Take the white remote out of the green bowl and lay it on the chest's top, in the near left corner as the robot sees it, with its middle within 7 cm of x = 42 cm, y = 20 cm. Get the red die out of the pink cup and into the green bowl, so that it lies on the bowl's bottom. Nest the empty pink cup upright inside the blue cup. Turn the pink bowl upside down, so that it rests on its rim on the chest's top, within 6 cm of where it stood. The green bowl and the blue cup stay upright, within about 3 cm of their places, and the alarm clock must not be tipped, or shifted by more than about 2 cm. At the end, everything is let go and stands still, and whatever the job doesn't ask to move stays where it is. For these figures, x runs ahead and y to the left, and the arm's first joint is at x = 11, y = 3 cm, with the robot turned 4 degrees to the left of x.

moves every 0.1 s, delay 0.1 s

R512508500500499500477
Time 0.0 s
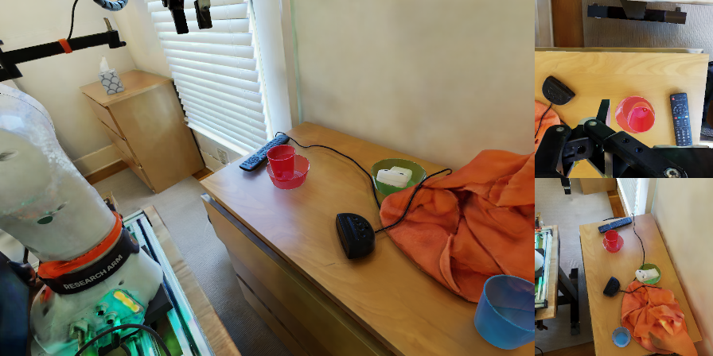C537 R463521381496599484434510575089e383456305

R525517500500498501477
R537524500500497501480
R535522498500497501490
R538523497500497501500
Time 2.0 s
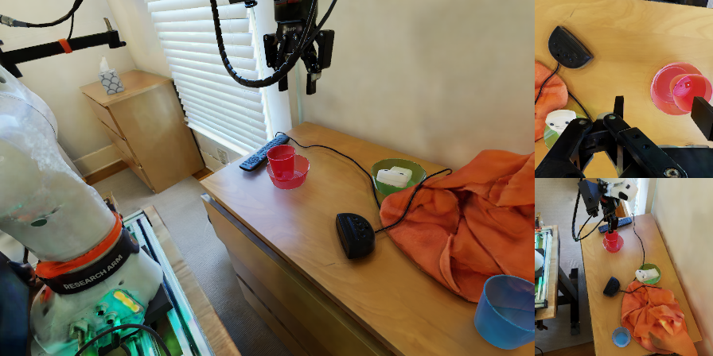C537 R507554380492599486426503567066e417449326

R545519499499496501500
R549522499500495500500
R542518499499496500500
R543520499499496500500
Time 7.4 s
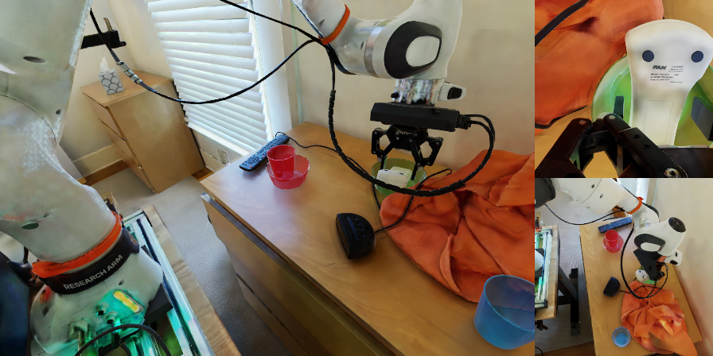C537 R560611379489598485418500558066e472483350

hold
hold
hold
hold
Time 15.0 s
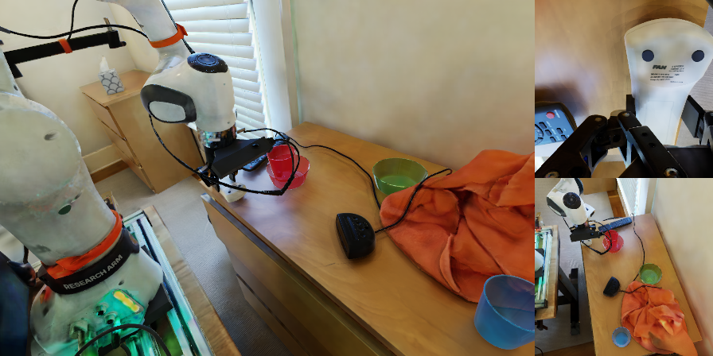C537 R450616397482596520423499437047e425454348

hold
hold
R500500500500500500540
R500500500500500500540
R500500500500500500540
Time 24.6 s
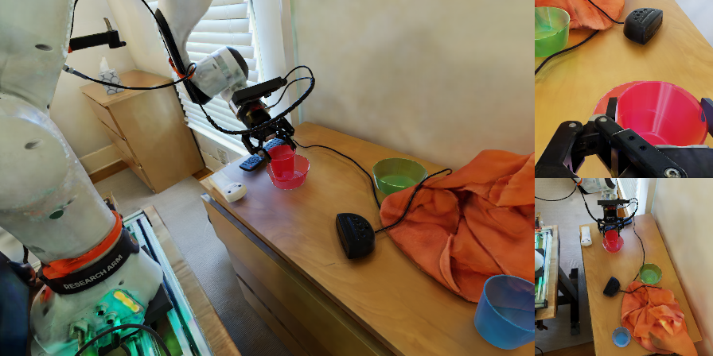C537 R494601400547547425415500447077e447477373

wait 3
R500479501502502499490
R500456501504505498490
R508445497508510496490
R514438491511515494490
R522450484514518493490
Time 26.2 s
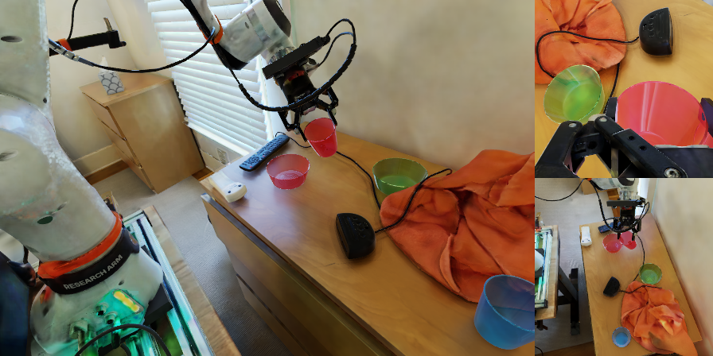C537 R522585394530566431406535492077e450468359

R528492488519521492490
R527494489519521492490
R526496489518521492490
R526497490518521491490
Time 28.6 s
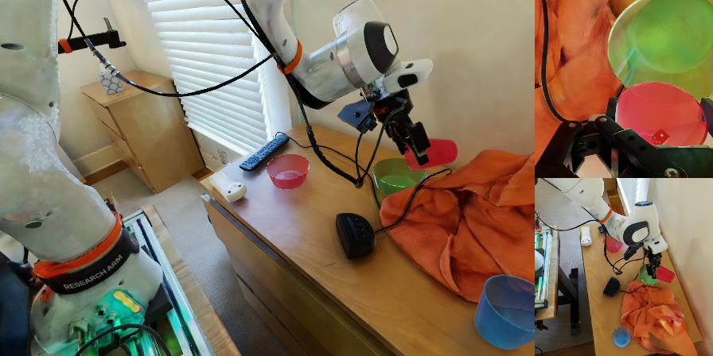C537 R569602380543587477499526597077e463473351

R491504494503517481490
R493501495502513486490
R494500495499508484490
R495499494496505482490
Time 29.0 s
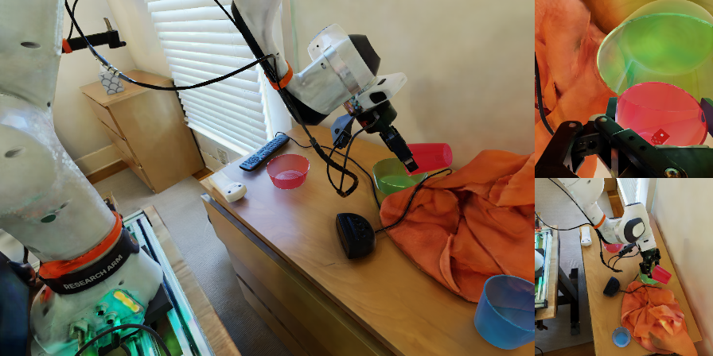C537 R567605380554579472516523596077e459475359

R495498493495503485490
R494498493493503483490
R495496493491503481490
R496494493493502485490
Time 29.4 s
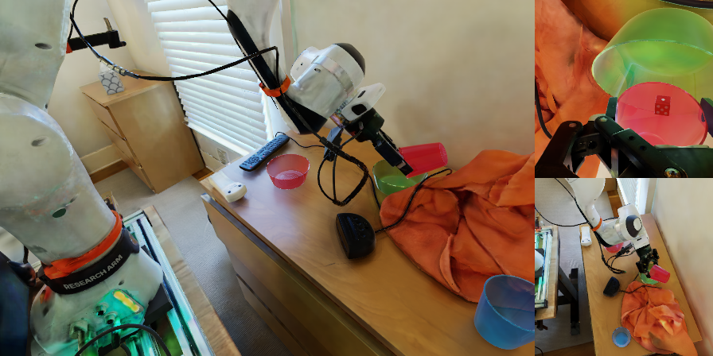C537 R566606380566567467521526594077e456477366

R497494494495502490490
R499492492498502495490
R501490490499502497490
R502489490
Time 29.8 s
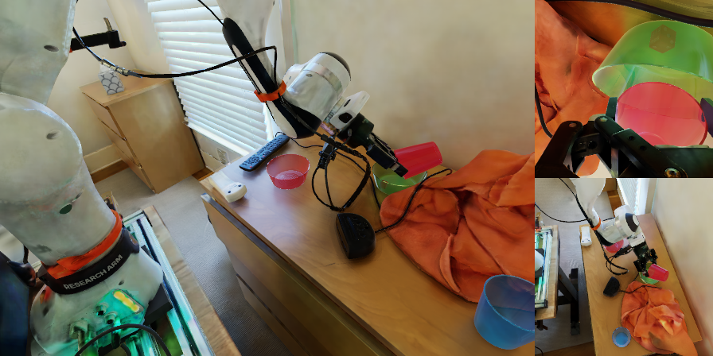C537 R565608381570561464524527593077e454479370

R501490491
R499491494
R497493497
R495494499
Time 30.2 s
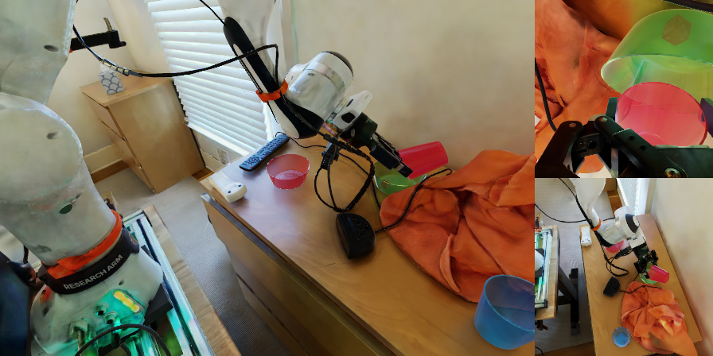C537 R567606379571560463525528593077e454479370

R495496499
R496497499
R498499498
R499500499
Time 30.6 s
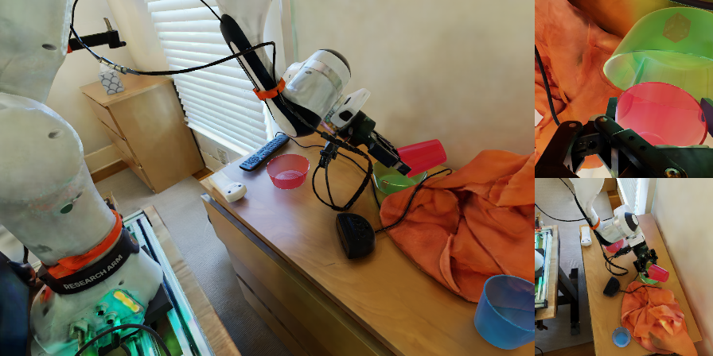C537 R565605379571560463525527593077e453478369

hold
hold
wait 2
R494481500497498507490
R487462499494495514490
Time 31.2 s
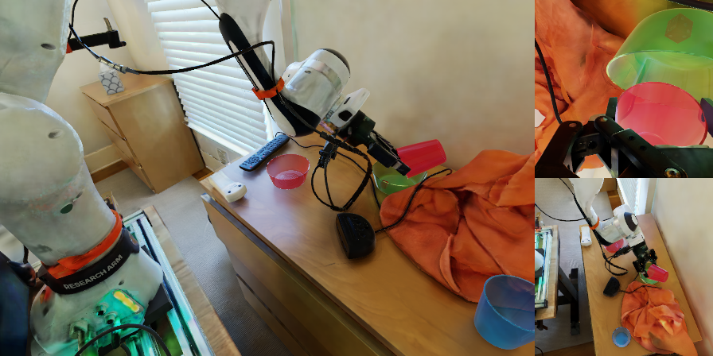C537 R565604379571560463525528593077e452476367

R479452495490493518490
R473449491486491519490
R468458486483489517490
R465468484481488516490
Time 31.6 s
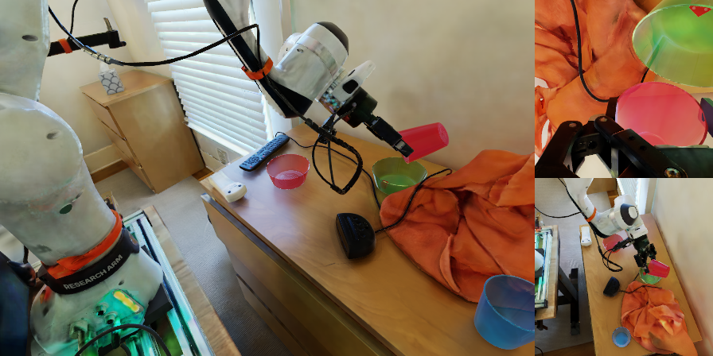C537 R562590377565564460511544589077e448468360

R465478483480487515490
R468482483480487515490
R473486484480487515490
R477487485480488515490
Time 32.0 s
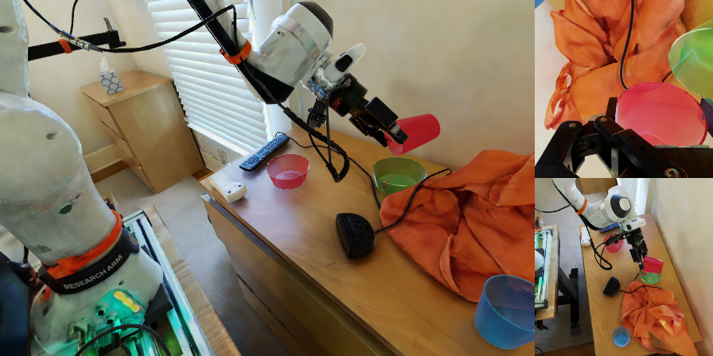C537 R554583372563564456493562578077e443461353

R480490486480488516490
R483493487481488516490
R485495487481488517490
R486496487481488517490
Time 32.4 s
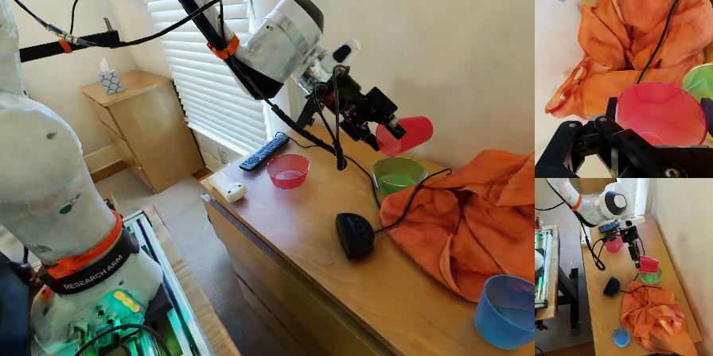C537 R550581367561562451474574562077e440458350

R486496487481488517490
R487496487481489517490
R487496487481489517490
R487496487481489517490
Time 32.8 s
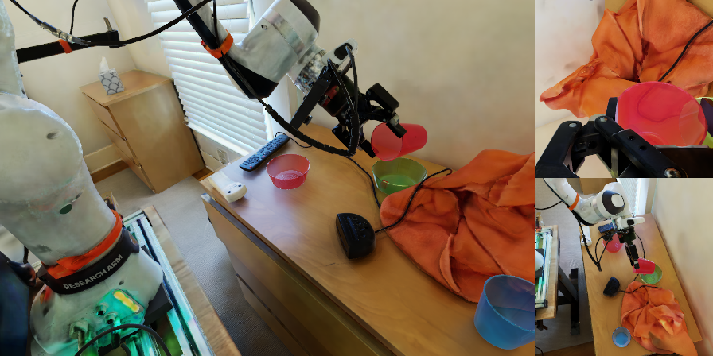C537 R547579363559560446455580541077e439457348

R488496487481488517490
R488496487481489517490
R490496486482489518490
R491496486482489518490
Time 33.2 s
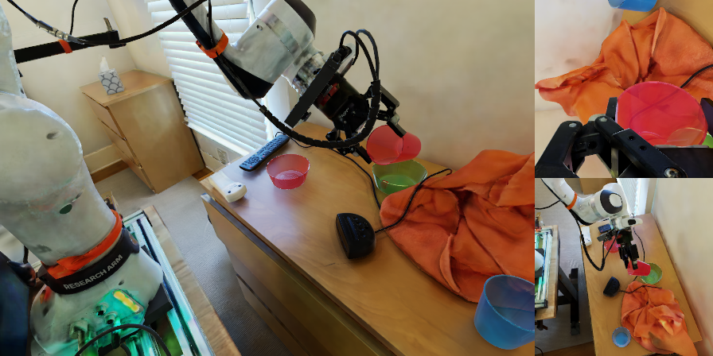C537 R545578358557557441440578517077e438457347

R493496484482489519490
R494496483483489519490
R496496482483490519490
R497496482483490519490
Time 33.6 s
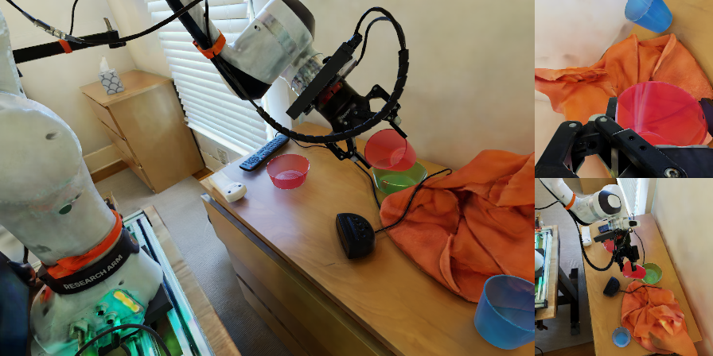C537 R544577353555555437427568494077e438456346

R499496481483490520490
R500497481483491520490
R502497480483491520490
R503497480484491520490
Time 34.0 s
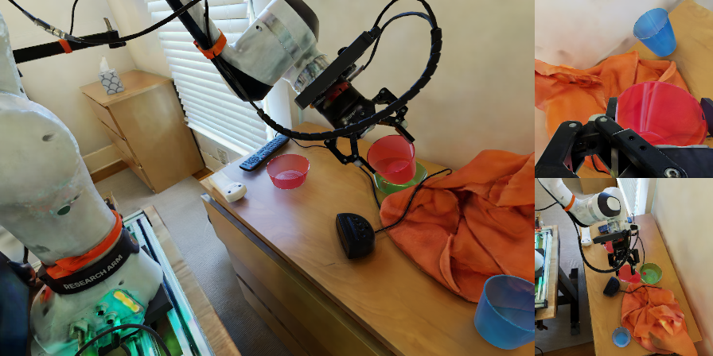C537 R544576347553552433418550474077e438456345

R504498480484491521490
R504498480483491521490
R504499487488494515490
R504499489490495513490
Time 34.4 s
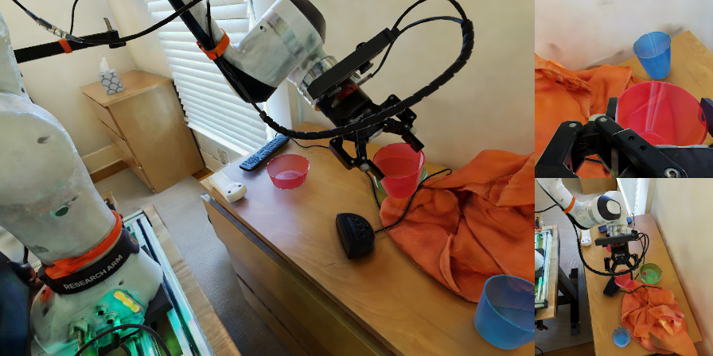C537 R544575340550550429413529459077e439456344

R505500490490495513490
R506500489490495513490
R506501492493497510490
R506501493494497508490
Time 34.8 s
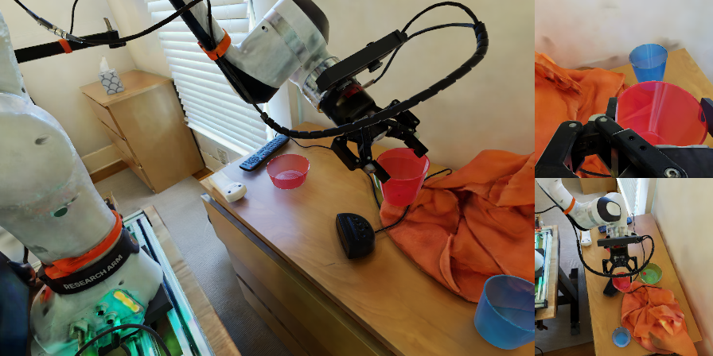C537 R545574337548549427413515452077e439456344

R507501493493497508490
R507501492492496509490
R508502491492496509490
R509502492493496508490
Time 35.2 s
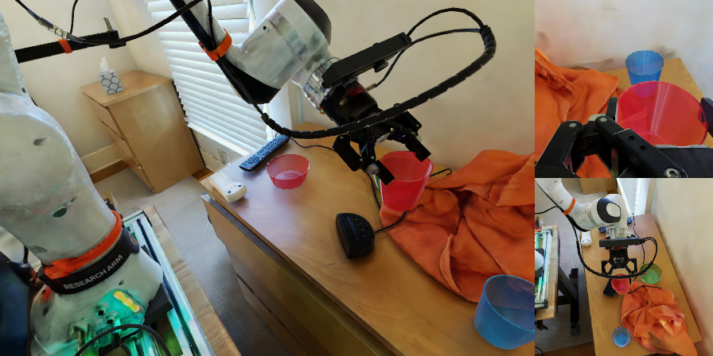C537 R545573335547547426414505449077e439456343

R508503495495498505490
R507503497497499503490
R507503499
R507503500
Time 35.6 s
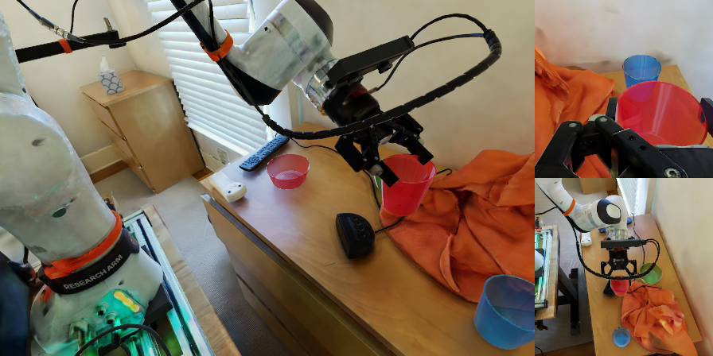C537 R545573333547547425415501447077e440456343

R507503500
R507503500
R507503500
R507502501
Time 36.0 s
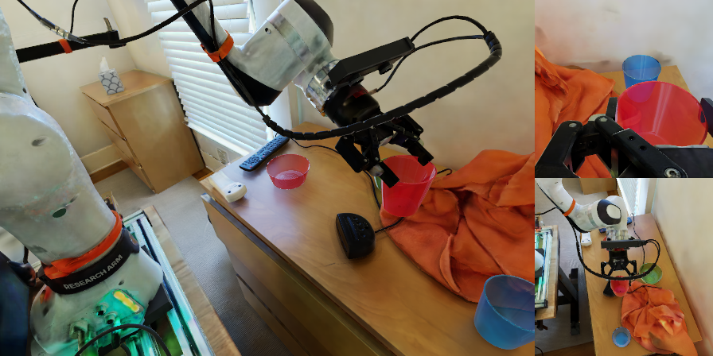C537 R545573333547546425415500447077e440457344

R506502501
R504502502
R501502502
R499501501
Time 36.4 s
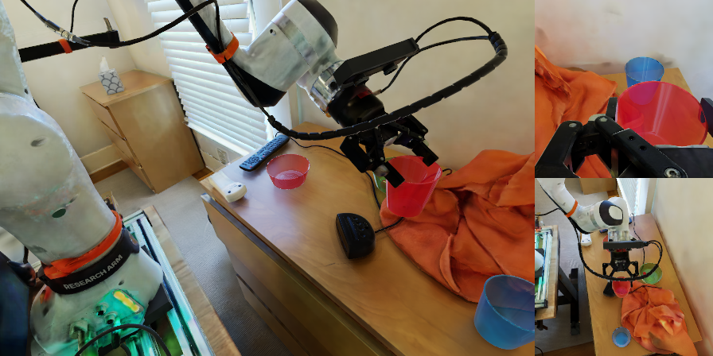C537 R547574333547545424415499447077e441457345

R498501501
R498501501
R498501501
R498501501
R498501501
R498501500
R498500500
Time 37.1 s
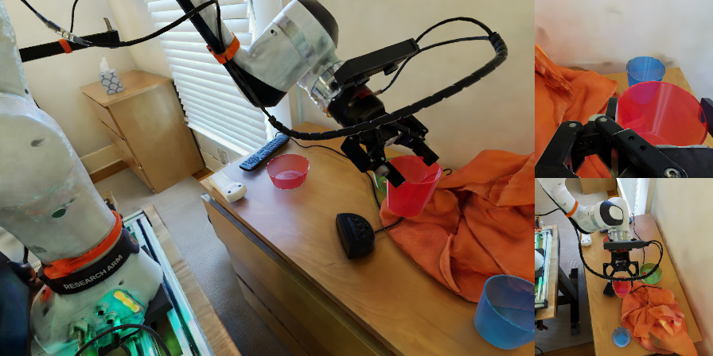C537 R547574333547546425416499446077e441457345

R498500500
R505500486
R513499473
R518499464
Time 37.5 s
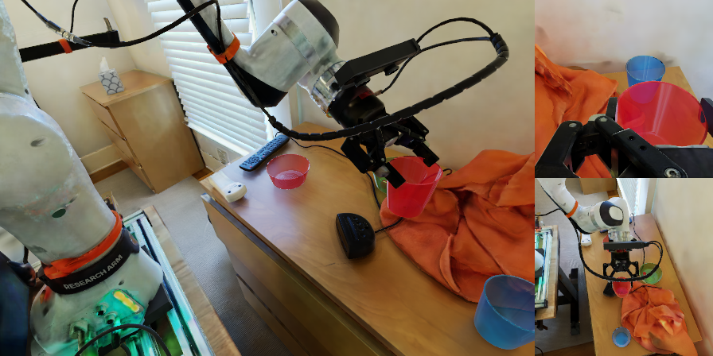C537 R548574331546547425415499448077e442457344

R523498459
R526497458
R526497461499497499490
R528498462498497499490
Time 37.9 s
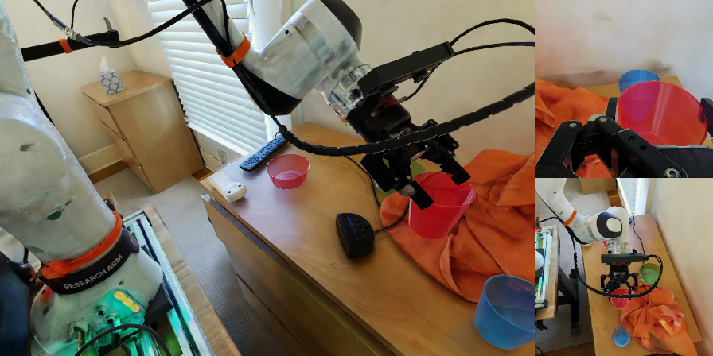C537 R553574318544548425414500449077e444457341

R529498462498497499490
R529499464497497499490
R530501463497497500490
R531502462497497500490
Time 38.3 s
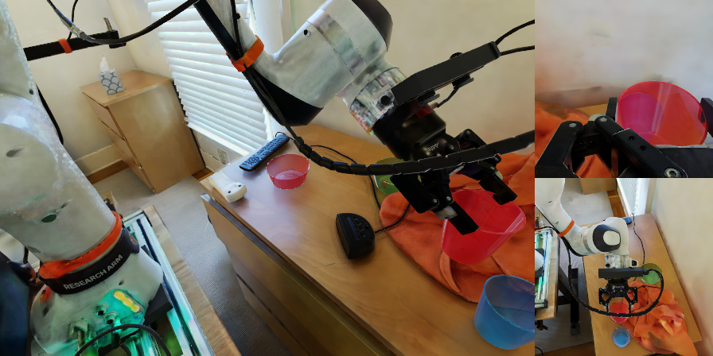C537 R559573305544549425414500449077e447458339

R530502463497497499490
R527515469497497499490
R523529476497497499490
R519534484497497499490
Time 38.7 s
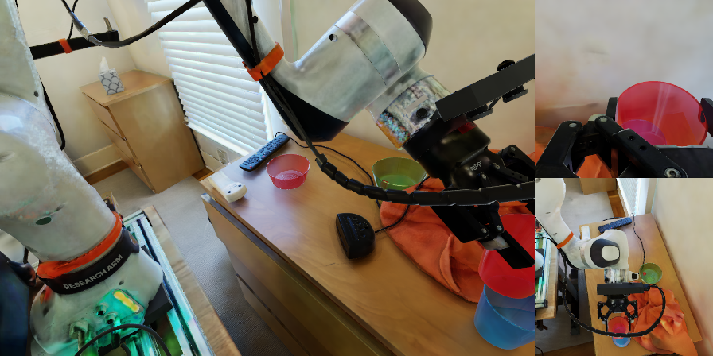C537 R565575294544549425414500449077e452461338

R516539492497497499490
R513538497497497498490
R512534500498498498490
R510531501499498498490
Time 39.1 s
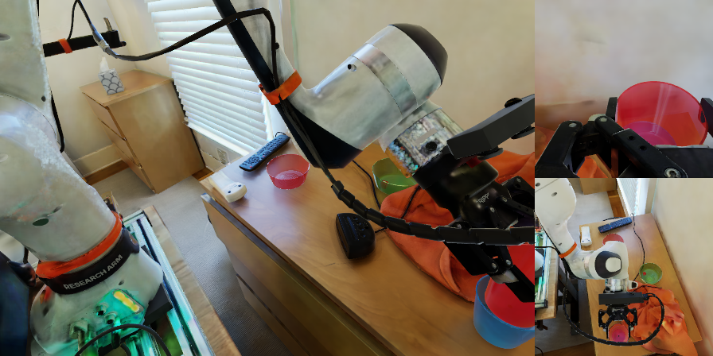C537 R566585292544549425414498448077e458466341

R510521502499498498490
R509517502499498497490
R508515502499498497490
R507515502499498497490
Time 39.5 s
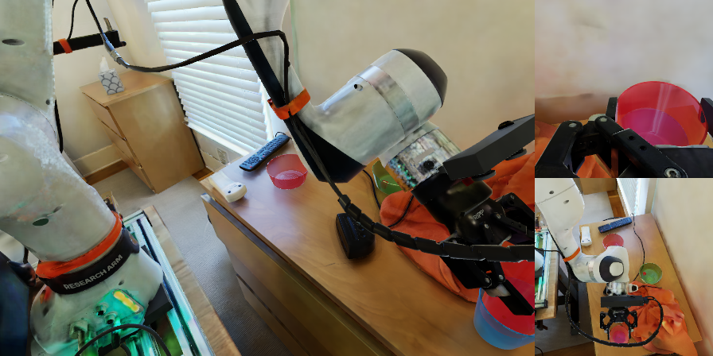C537 R567590292544548424414498449077e462469344

R507516503499497498490
R507516503499497498490
R507516502500498498490
R507515502
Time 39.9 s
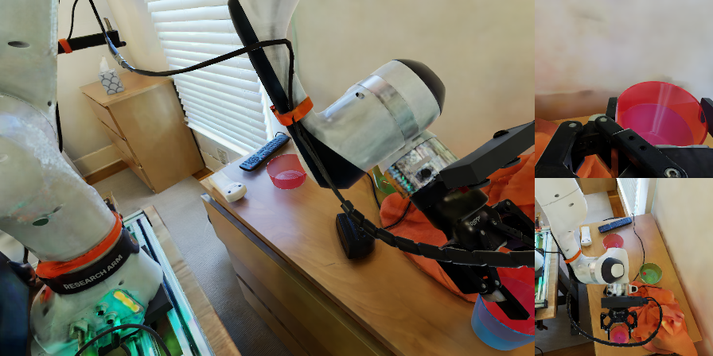C537 R567593292545548424414498448077e464471345

R507512502500498498490
R506509502499498498490
R506507503499498498490
R506506503500498498490
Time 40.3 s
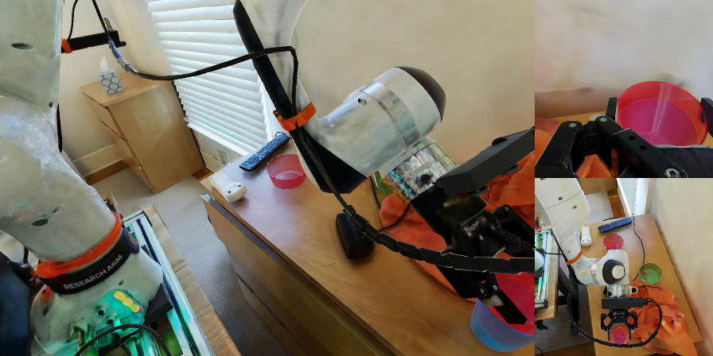C537 R567595292544548424414498448077e465472345

R506505503500498498490
R506505502500498498490
R505504502
R503503501
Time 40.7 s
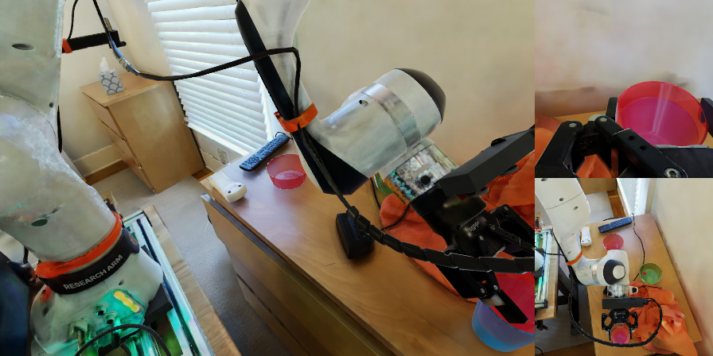C537 R568596292546547425415499447077e466473345

R502502501
hold
hold
hold
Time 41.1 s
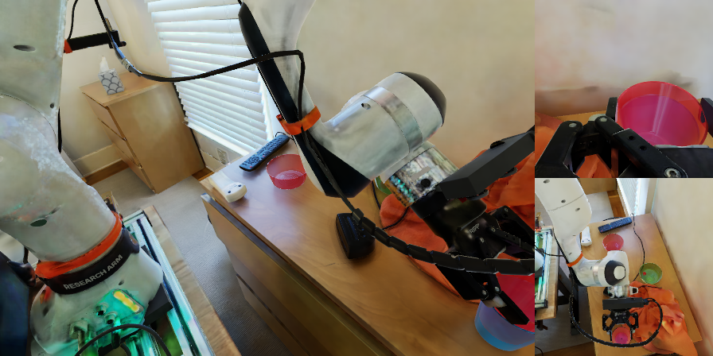C537 R569596292547547425415499447077e466473345

hold
hold
R499499500500500500514
R499499500500500500512
R499499500500500500512
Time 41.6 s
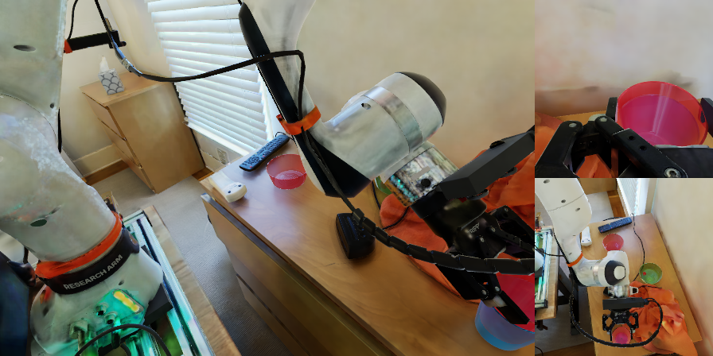C537 R569596292547547425415499447082e466473345

R499499500500500500507
hold
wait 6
R490483514500501499500
R480467528501501498500
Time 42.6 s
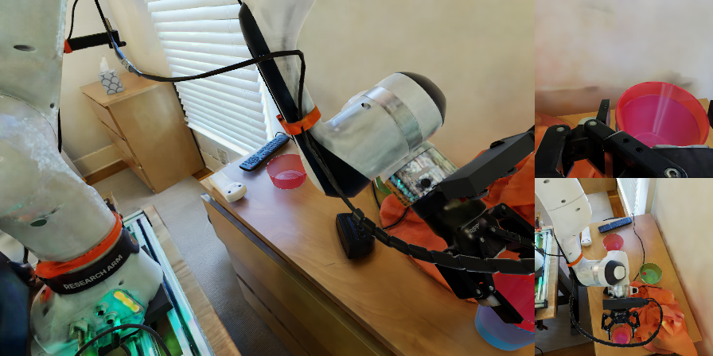C537 R569596293547547425415500447089e464472345

R470455542505505492500
R459448550508509488500
R455455549511513485500
R454466544513515484500
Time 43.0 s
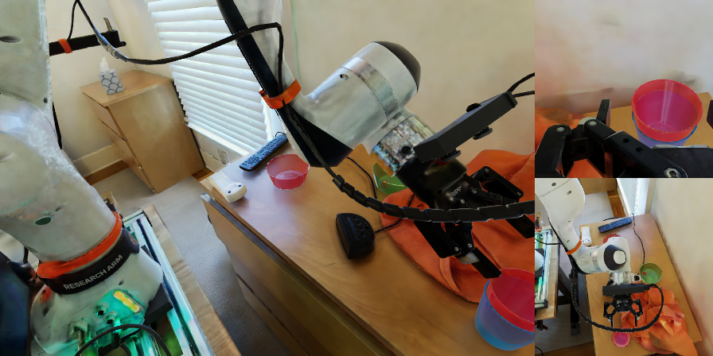C537 R565584307550545426414513450089e456466345

R462480527510513489500
R466490523511513489500
R469497522512515487500
R469500527513517485500
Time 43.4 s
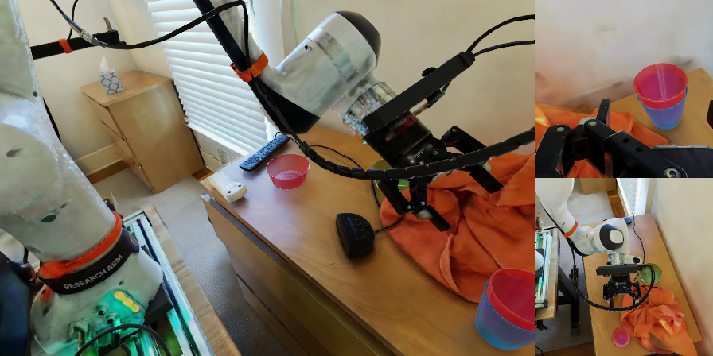C537 R558579317549547427413531462089e448460344

R468500532513517483500
R468500534513517483500
R468500534514518483500
R469499532514518483500
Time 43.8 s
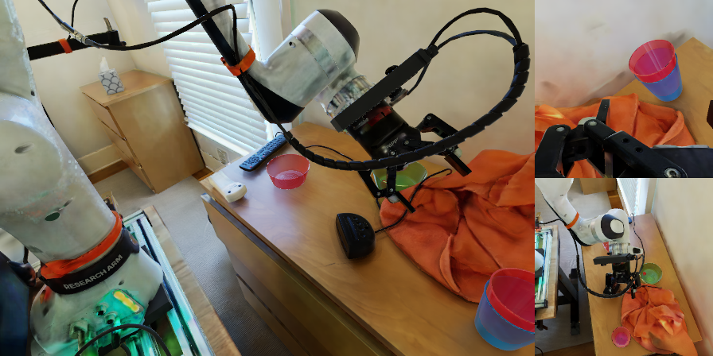C537 R552579328548548427417552480089e446459345

R469498531514518483500
R470498531514518483500
R470499531514518483500
R470499532514518483500
